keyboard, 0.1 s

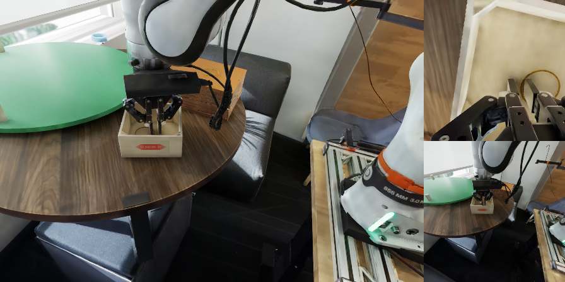R -97 374 469, 2 100 0, -94 1 -33, 16. Camera 391, 8 65 76, 99 -12 0

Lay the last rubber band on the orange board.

> x1
